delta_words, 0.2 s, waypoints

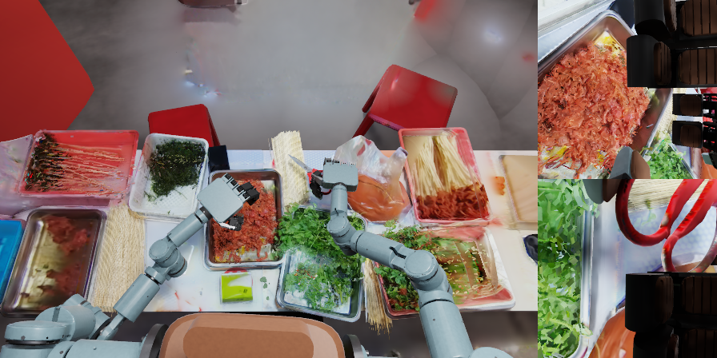R 203 1178 565, -13 95 -27, -55 -30 -78, 96, tips -68 -57 117, -106 -173 113, -78 -179 112, -14 -81 61, 6 -92 53. L -64 1080 447, 9 99 10, 44 -13 89, 37, tips -72 78 105, -76 125 112, -53 136 111, -12 82 61, 8 92 53. Camera 1273, 1 89 45, 100 -1 0

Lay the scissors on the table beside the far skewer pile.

R right 0 tipaway 0 close 20t499500500i500499500m500500500r500500500l500500500 L open 2t500500500i500499500m500500500r500500500l500500500
